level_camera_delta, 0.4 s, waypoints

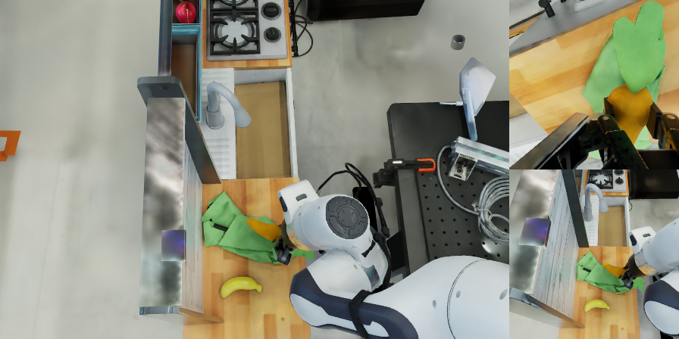R 59 1054 213, -25 96 12, -36 2 -93, 29. Camera 1148, 0 94 33, 100 0 0

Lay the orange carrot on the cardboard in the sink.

R526504669496525499471
